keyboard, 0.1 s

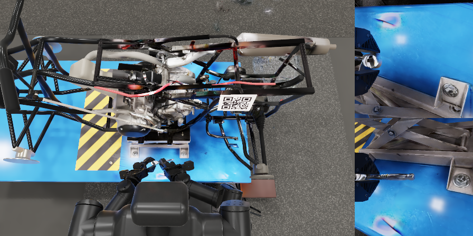R -91 1517 247, -40 82 40, 14 49 -86, 10. L -143 1514 242, 39 84 37, -17 -33 93, 31. Camera 1626, 0 94 33, 100 0 0

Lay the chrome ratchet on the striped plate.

R> x10 L> x31
